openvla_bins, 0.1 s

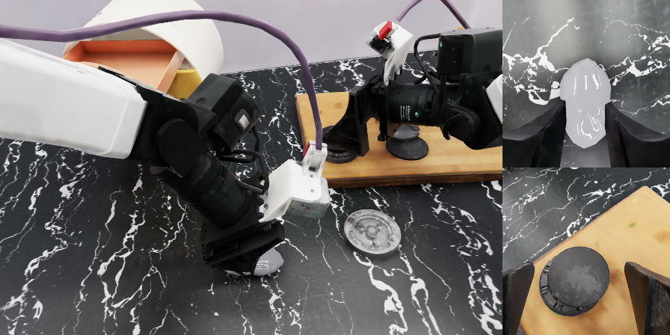R 154 -78 596, -74 -17 65, 62 -54 56, 88. L 0 115 475, 58 61 54, -3 68 -74, 36. Camera 433, -6 -73 -68

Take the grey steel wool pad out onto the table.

128 128 128 128 128 128 255 128 128 128 128 128 128 70
